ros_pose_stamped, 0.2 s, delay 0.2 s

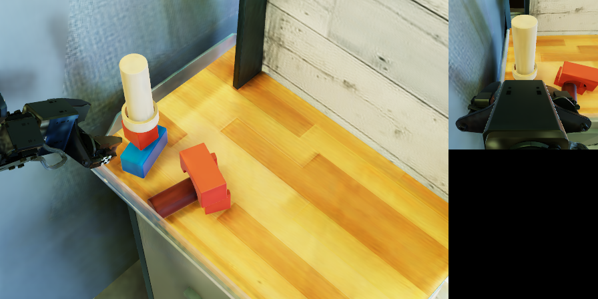R 224 283 93, 85 5 -53, 5 -100 -2, 54. Camera 23 -139 670, 39 44 -81, 74 -67 0
pose: {position: {x: 0.2244, y: 0.2833, z: 0.0934}, orientation: {x: -0.874, y: -0.018, z: -0.486, w: 0.020}}
gripper: {position: 0.0536}

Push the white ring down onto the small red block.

pose: {position: {x: 0.2231, y: 0.2798, z: 0.0940}, orientation: {x: -0.876, y: -0.022, z: -0.482, w: 0.009}}
gripper: {position: 0.0545}
